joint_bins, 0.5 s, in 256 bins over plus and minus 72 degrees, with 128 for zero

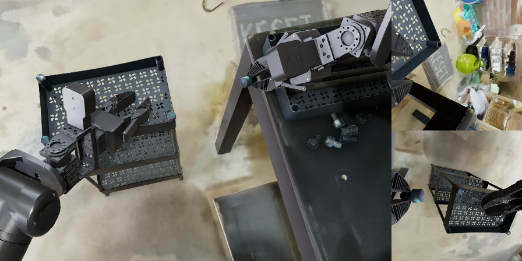R joints 87 -115 -77 -111 -23 16 46, 476 -165 833, 20 49 -85, 91 22 34, 10. L joints -7 31 -23 -111 38 39 -3, 505 78 729, 68 -57 -47, -56 -81 18, 34. Camera 147 -4 1467, 35 -4 -94, -12 -99 0

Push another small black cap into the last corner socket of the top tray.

158 108 111 141 92 131 78 0 119 128 145 130 150 150 129 93
